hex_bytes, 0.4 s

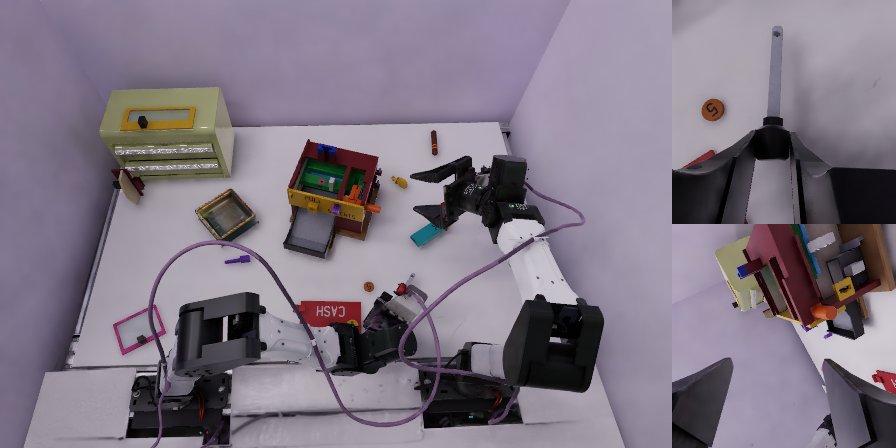R 188 735 518, -60 49 64, 20 86 -47, 75. L 136 900 311, 45 43 78, 83 12 -54, 27. Camera 958, 1 86 51, 100 -1 0

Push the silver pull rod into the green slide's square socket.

80080080080080080024180152E79796D7FD9ABFFF
